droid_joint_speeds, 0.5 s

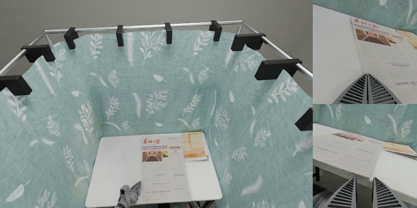R joints -150 -10 1 -122 -13 30 -4, 222 -184 9, 93 19 -32, 27 -94 22, 35. L joints 120 25 -15 -140 -45 37 -7, 388 171 17, 74 -43 -52, -26 -89 36, 0. Camera -44 45 1291, 70 -3 -71, -6 -100 -2

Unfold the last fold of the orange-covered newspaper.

[0.00, 0.00, 0.00, 0.00, 0.00, 0.00, 0.00, 0.70, 0.00, 0.00, 0.00, 0.00, 0.00, 0.00, 0.00, 1.00]
